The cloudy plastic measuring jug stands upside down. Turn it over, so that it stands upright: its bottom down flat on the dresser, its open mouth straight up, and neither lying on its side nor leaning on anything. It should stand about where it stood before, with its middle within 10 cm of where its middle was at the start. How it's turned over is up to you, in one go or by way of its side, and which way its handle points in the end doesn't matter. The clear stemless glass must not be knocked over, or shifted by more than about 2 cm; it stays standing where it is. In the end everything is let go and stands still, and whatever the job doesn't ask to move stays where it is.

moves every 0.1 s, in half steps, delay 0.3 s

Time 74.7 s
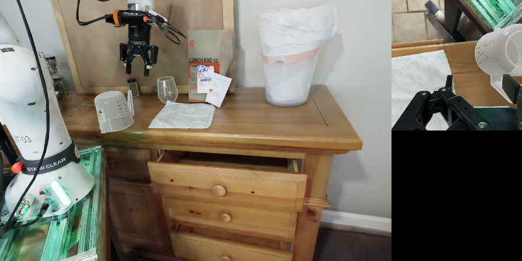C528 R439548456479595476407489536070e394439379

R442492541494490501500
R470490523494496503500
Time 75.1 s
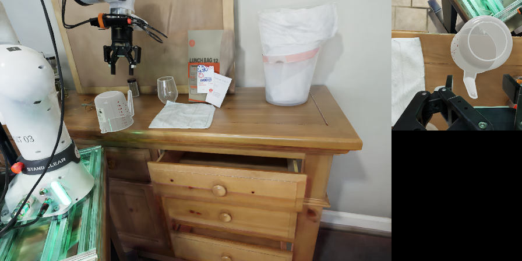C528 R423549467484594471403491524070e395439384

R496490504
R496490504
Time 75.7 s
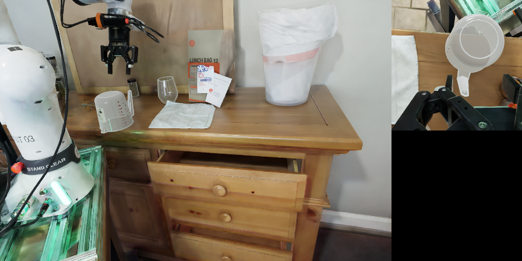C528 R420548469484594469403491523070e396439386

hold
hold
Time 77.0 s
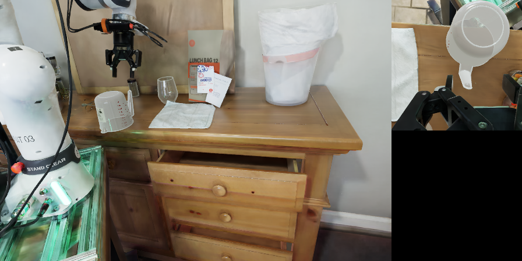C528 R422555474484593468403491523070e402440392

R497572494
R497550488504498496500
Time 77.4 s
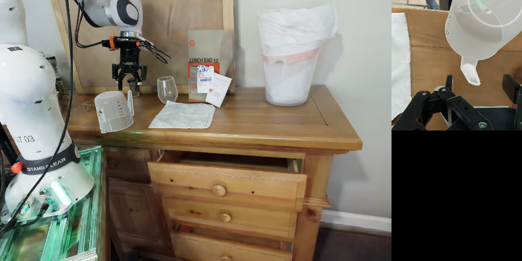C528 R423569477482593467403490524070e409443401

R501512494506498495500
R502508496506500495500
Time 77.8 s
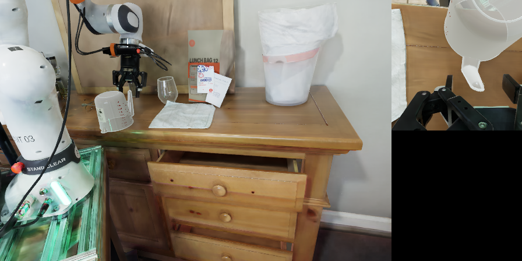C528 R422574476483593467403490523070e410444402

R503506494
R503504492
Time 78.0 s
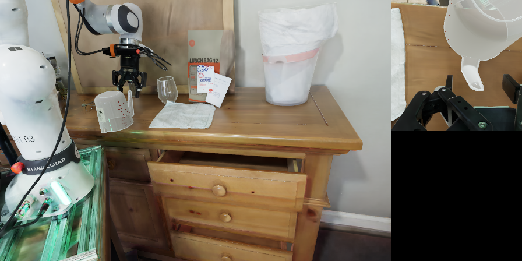C528 R422574476483593467403490523070e410444402

R503498492
R503494494
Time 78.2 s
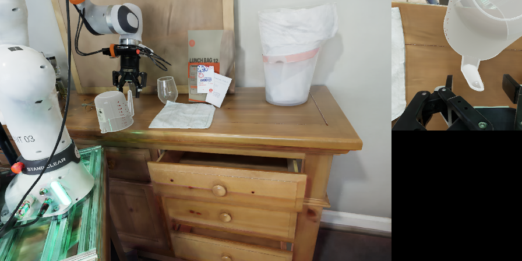C528 R422574476483593467403490523070e410444402

R504494496
R502496500
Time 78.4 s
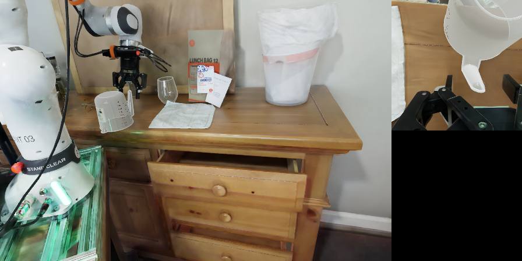C528 R422575476483593468403491523070e410444402

R502498500
hold
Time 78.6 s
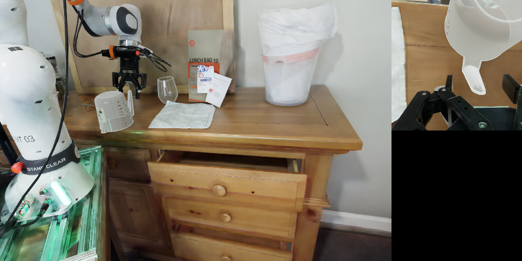C528 R422575475484594469403491523070e409444401

hold
hold
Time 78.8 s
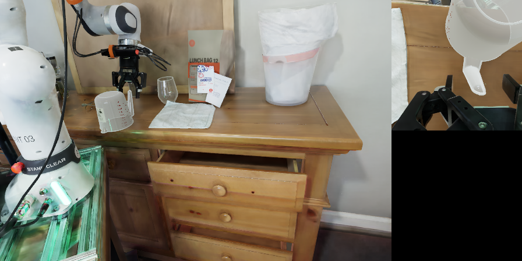C528 R422574475485594469403492523070e409443401

hold
hold
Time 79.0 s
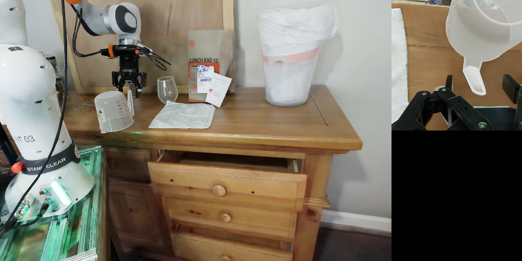C528 R423574475485594469403492523070e408443400

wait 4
R500502502498500502460
R500502502498500502460
R500502502498500502460
R500502502498500502460
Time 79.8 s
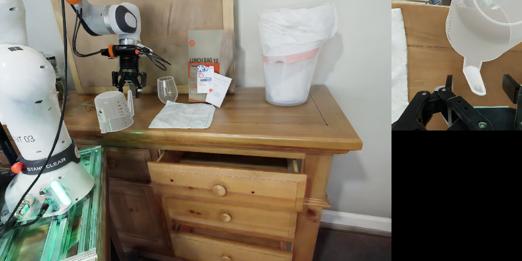C528 R422574475485594469403492523068e408443400

R500500504500500502460
R500498504500498500460
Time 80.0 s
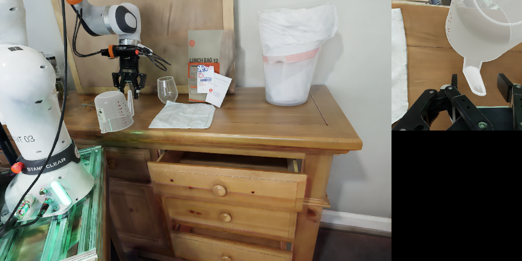C528 R422574475485594469403492523053e409443401

R500496504500498500470
R500496504500498500478
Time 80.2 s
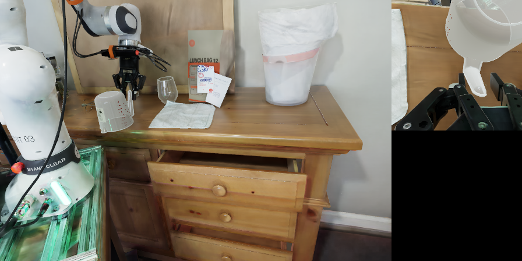C528 R422575475484594469403492523035e409443401

R500496502500498500479
R498498500500498500479
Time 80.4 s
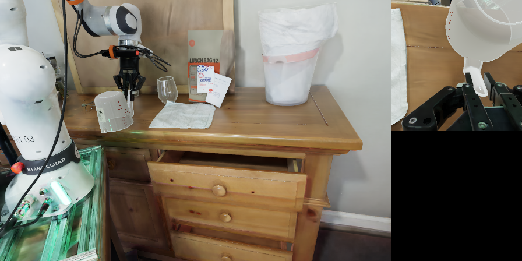C528 R423575475484594469403492523021e409443401

R498498500
hold
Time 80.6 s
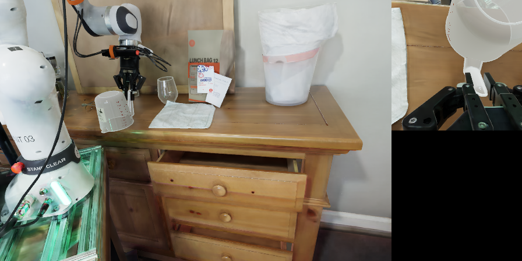C528 R423575475484594469403492523021e409444401

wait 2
R500488498
R502478498498502500490
R517468490500522500490
R532458484500542500490
R547458471500568500490
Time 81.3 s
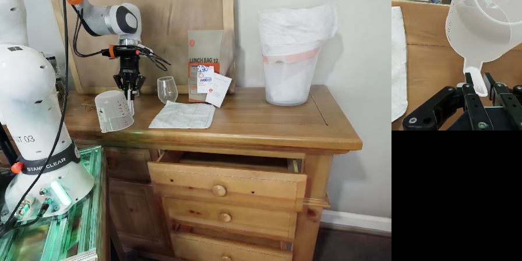C528 R423574475485594468403492523021e409444401

R558458459502582500490
R555468450502592500490
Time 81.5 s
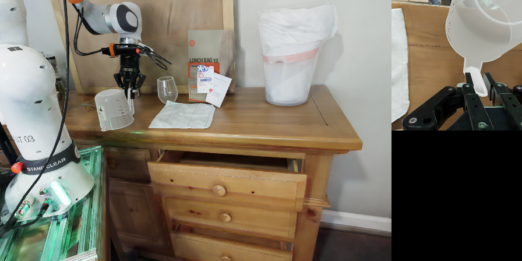C528 R423573475484593468404492526021e409443401

R548478438502594500490
R535486430500596498490
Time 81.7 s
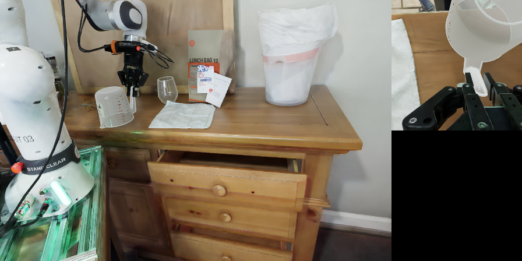C528 R427570474479593471409492540021e409443399

R526492427502598498490
R516496426502598496490
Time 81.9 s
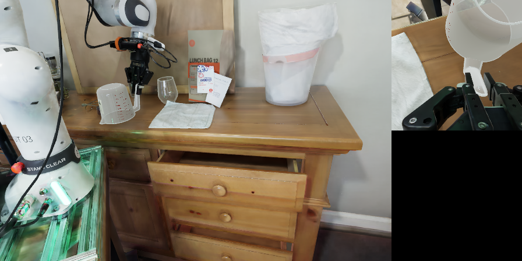C528 R433568472473593476420491559021e409442396

R512496422503598494490
R501498419503598494490
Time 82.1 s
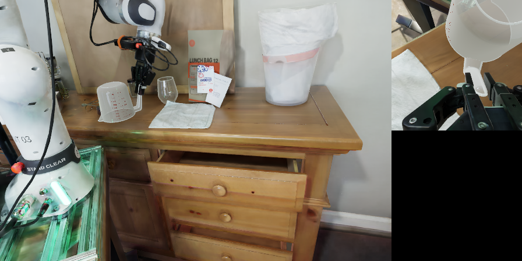C528 R436567467467593482435491575021e408441393

R495498418503600492490
R487502419503598492490
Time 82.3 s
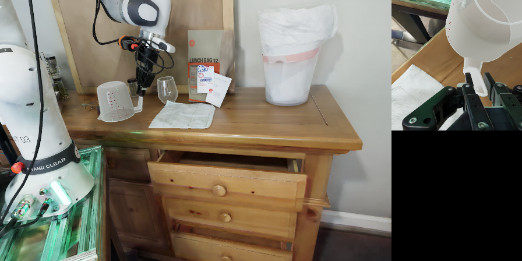C528 R438567463463592489454492588021e405440389

R483506421501594492490
R480512430501586492490
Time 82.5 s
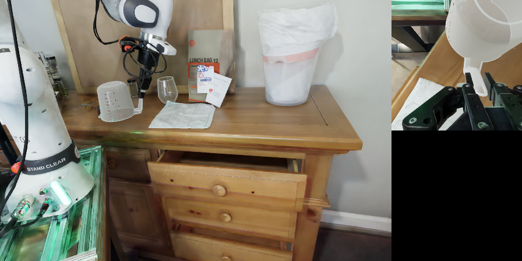C528 R439568458462592497475492596021e401439384

R479518438503578492490
R482526450503564494490
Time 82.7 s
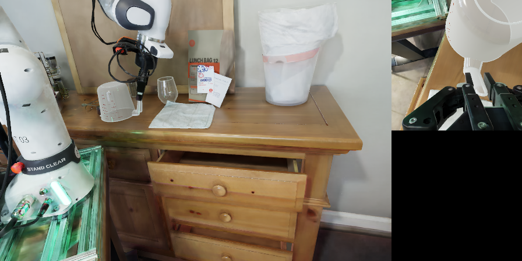C528 R438568453463593505497493600021e395439379

R487532459503550494490
R493528471501536494490
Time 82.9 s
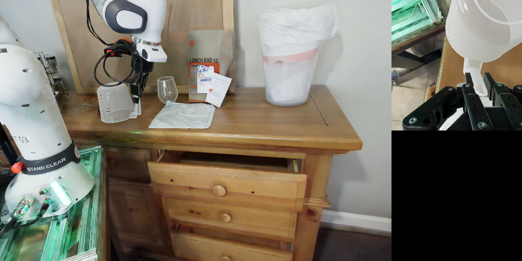C528 R437569449465593512516494599021e389439375

R498524482502524496490
R501516490502518496490
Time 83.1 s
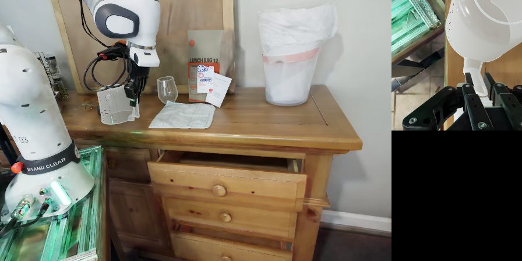C528 R435571446467593516529493596021e385440372

R501510494502514496490
R502506496502512496490
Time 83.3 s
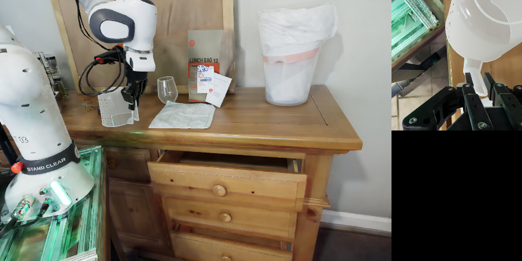C528 R434573444469593518535493594021e383440371

R502506496502512496490
R502506496502512496490
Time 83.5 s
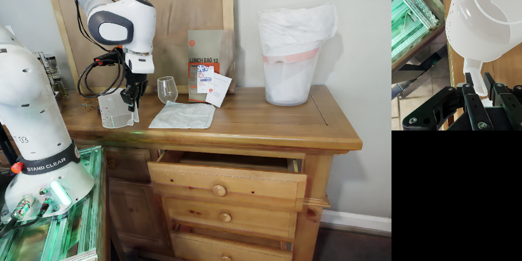C528 R434574444469593519536493593021e383440371

R502506496502512496490
R499504494502508496490
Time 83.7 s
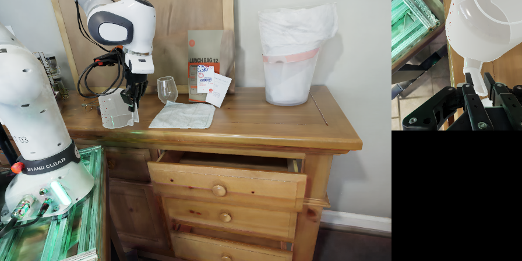C528 R434574444469593519536493593021e383440371

R500500496502506498490
hold
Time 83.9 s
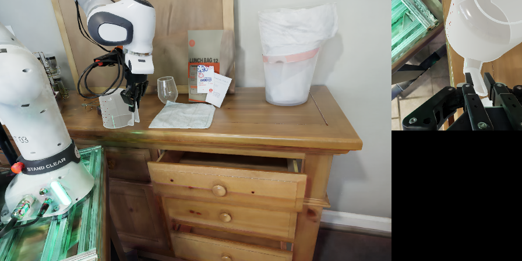C528 R435574444470593520538493592021e383440371

hold
hold
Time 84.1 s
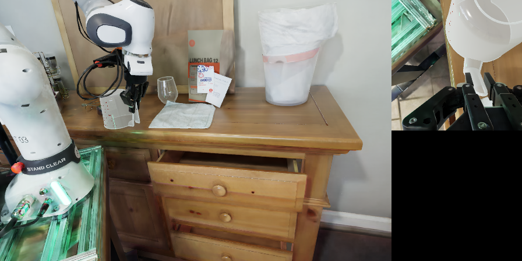C528 R435575444471593521540492591021e383440370

hold
hold
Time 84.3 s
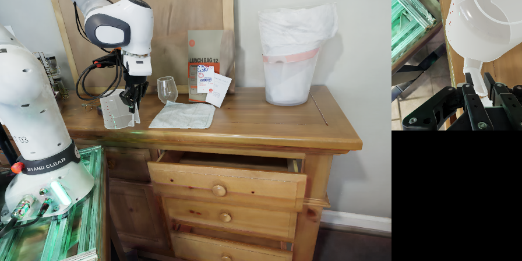C528 R435575443472594521541492591021e382440370

hold
hold
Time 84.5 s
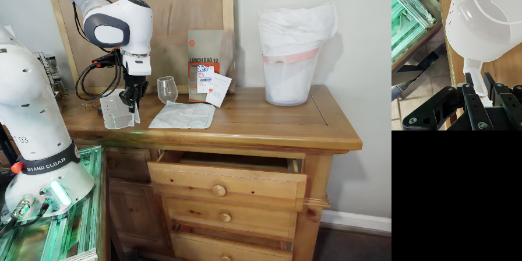C528 R435574443472594521541491591021e381440369

hold
R500502502500498504540
R498502502503498506540
R498502502506496515540
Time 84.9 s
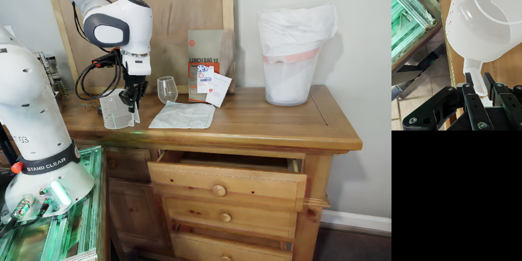C528 R435574443472594521541491591021e381440369

R496502502509494523539
R496504502514492535531
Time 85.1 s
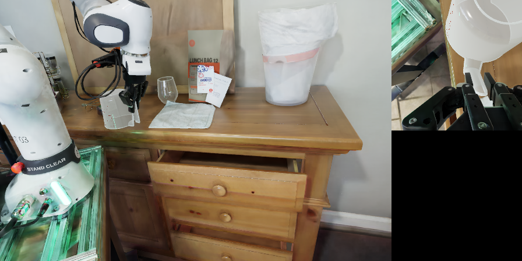C528 R435574443472594522541491591026e381440369

R498504504517490542522
R501506506522490554514
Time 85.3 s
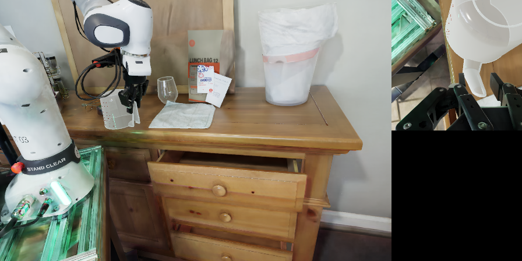C528 R434574443470593523541491591043e382440369

R505506508525488562506
R509508507530488569500
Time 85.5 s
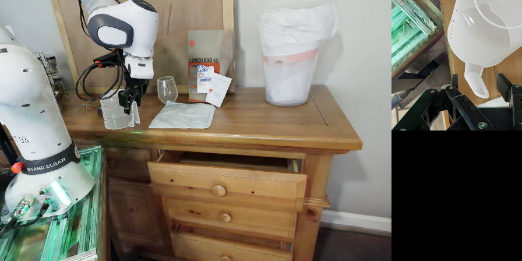C528 R433574443463590525541491591060e385440370

R513512507530486575500
R513516507533486577500
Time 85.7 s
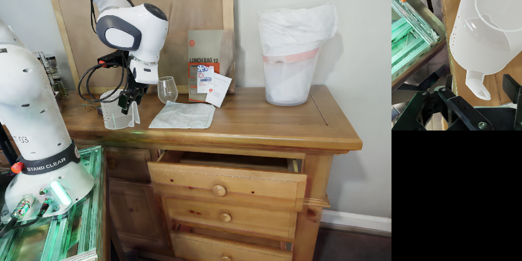C528 R431573443452583529540491591070e392439373

R515518506533486577500
R515520506530488569500
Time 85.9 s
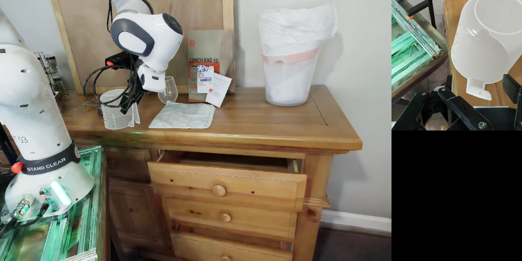C528 R430572443439572533539491592070e401439378

R517520506527488561500
R517516506519490548500
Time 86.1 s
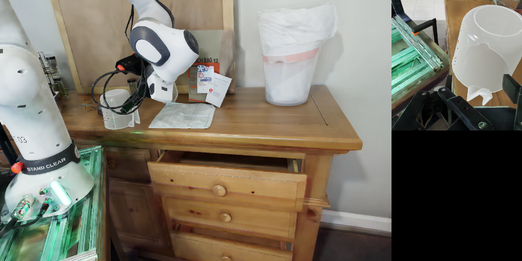C528 R430572443426557536538491592070e414441384

R517510504516494536500
R514504502511496523500
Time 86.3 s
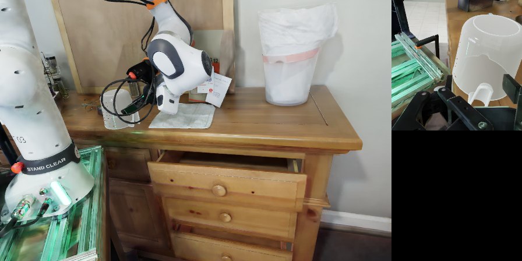C528 R430573444417541537537491593070e426446390

R514498500507498513500
R512494499507498507500
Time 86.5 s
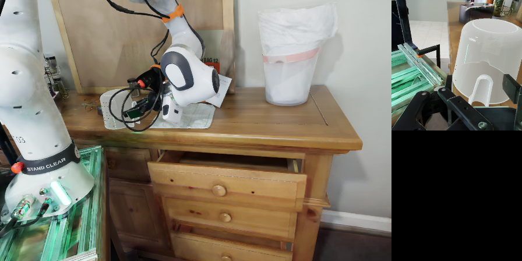C528 R430574444412530537536491593070e436451394

R510492499504500504500
R510492497
